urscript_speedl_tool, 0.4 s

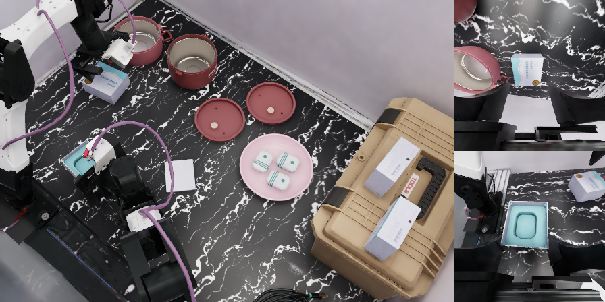R -303 1053 472, -75 32 58, 62 5 78, 85. L -317 1016 779, 27 95 -15, -47 -1 -88, 91. Camera 1131, 3 89 45, 100 -3 0

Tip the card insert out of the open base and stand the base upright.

speedl(in_tool([-0.071, 0.002, 0.024, -0.01, 0.00, -0.01]), a=5) # right
rq_move(35) # right
speedl(in_tool([0.000, 0.000, 0.000, 0.00, 0.00, 0.00]), a=5) # left
rq_move(0) # left
